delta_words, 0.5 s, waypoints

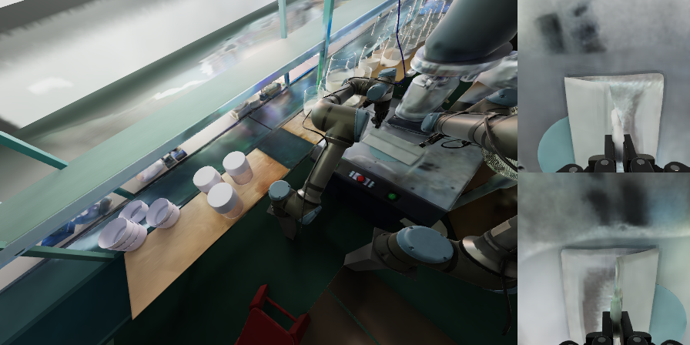R 757 764 596, -14 96 23, -84 0 -54, 9. L 622 765 805, 12 97 -20, 84 0 54, 9. Camera 877, -19 79 58, 97 24 0

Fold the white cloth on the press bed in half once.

R right 33 down 27 away 19 tipaway 3 tipright 6 open 34 L right 31 down 27 away 22 tipaway 4 tipright 6 open 35
